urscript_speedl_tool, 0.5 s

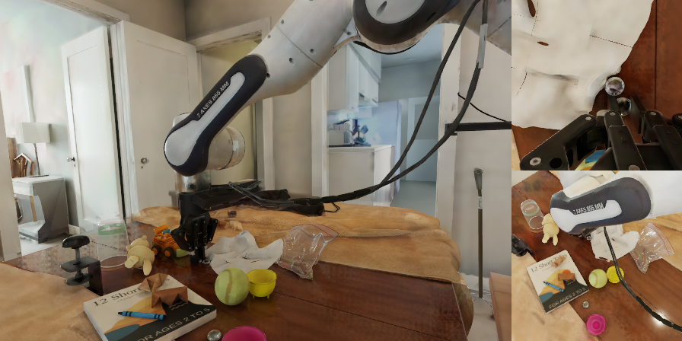R -152 284 653, 0 100 -1, -59 0 -81, 18. Camera 297, 0 11 99, 100 3 0

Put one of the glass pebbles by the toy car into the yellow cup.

speedl(in_tool([-0.007, 0.011, -0.014, 0.00, 0.00, -0.01]), a=5)
rq_move(255)
